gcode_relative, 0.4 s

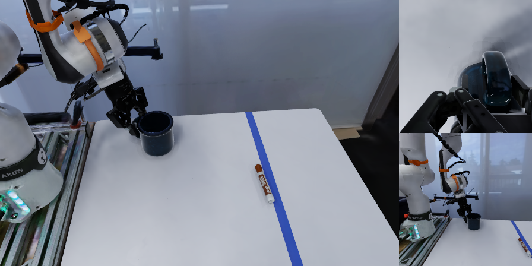R 246 197 57, 31 -20 -93, 53 85 0, 56. Camera 357 -480 650, 7 73 -68, 100 -10 0

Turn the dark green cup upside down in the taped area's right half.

G91 G1 X0.2 Y-0.4 Z-1.4 A-0.2 B-0.3 C0.0 S56.3
